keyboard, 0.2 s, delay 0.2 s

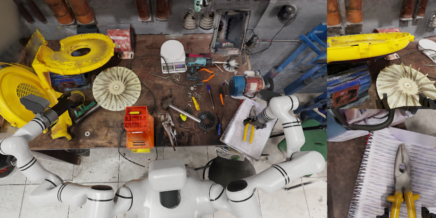R 453 1043 275, 0 100 0, 95 0 -31, 61. L -410 872 366, 30 57 77, 94 -4 -34, 62. Camera 1089, -1 94 33, 100 1 0

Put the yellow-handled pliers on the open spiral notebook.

R> d1 r35 s3
